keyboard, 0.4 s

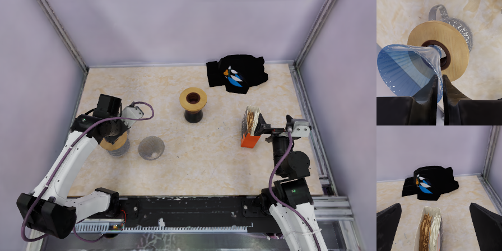R 265 670 401, 5 -19 98, 100 7 -3, 91. L -318 777 405, -4 88 48, 63 39 -67, 5. Camera 955, -3 87 49, 100 4 0

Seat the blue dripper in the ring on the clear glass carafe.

L> d1 f11 x5
